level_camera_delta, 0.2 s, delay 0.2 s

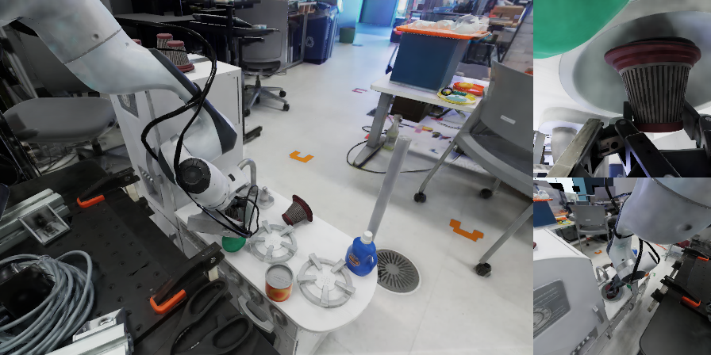R -101 576 635, 10 78 62, -99 0 15, 49. Camera 595, 2 59 81, 100 -3 0

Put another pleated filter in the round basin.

R499504500500500500460
